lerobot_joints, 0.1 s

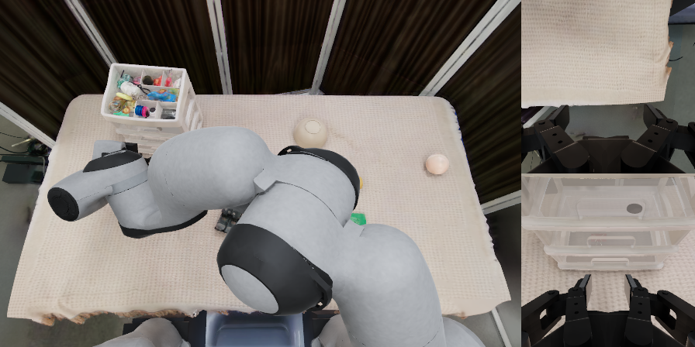R joints 29 45 32 -94 -80 125 68, 497 299 103, 64 -8 -77, -13 -99 0, 38. L joints 15 -25 30 -141 16 119 80, 285 562 287, -2 2 -100, -100 1 2, 85. Camera 144 -36 845, 37 0 -93, -2 -100 -1
{"right_j1.pos": 29.3, "right_j2.pos": 45.1, "right_j3.pos": 32.0, "right_j4.pos": -93.9, "right_j5.pos": -80.3, "right_j6.pos": 125.0, "right_j7.pos": 68.2, "right_grip.pos": 45, "left_j1.pos": 14.9, "left_j2.pos": -24.7, "left_j3.pos": 29.6, "left_j4.pos": -141.3, "left_j5.pos": 15.8, "left_j6.pos": 118.5, "left_j7.pos": 80.4, "left_grip.pos": 100}

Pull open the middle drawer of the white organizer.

{"right_j1.pos": 29.0, "right_j2.pos": 45.4, "right_j3.pos": 31.7, "right_j4.pos": -93.8, "right_j5.pos": -80.7, "right_j6.pos": 125.6, "right_j7.pos": 68.3, "right_grip.pos": 45, "left_j1.pos": 14.9, "left_j2.pos": -24.7, "left_j3.pos": 29.6, "left_j4.pos": -141.3, "left_j5.pos": 15.8, "left_j6.pos": 118.5, "left_j7.pos": 80.4, "left_grip.pos": 100}
